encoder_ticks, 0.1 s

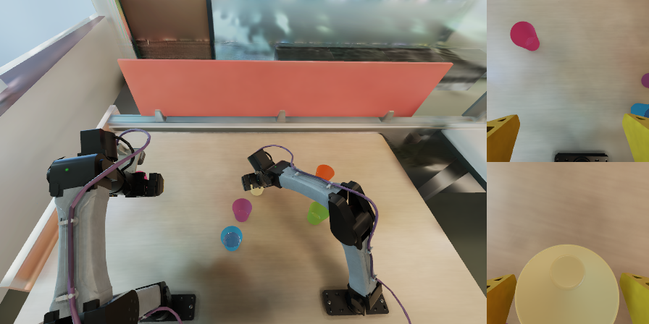R joints 37 125 98 -35 11 20, 439 -17 76, 48 13 -87, 25 -97 0, 93. L joints 13 77 97 -84 6 11, 271 357 306, 45 0 -89, 1 -100 1, 93. Camera -59 80 827, 63 -4 -78, -3 -100 3
2472,3469,3165,1648,2174,2273,93,2197,2925,3151,1093,2112,2171,93

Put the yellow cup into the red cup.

2472,3469,3165,1648,2174,2273,53,2197,2925,3151,1093,2112,2171,93
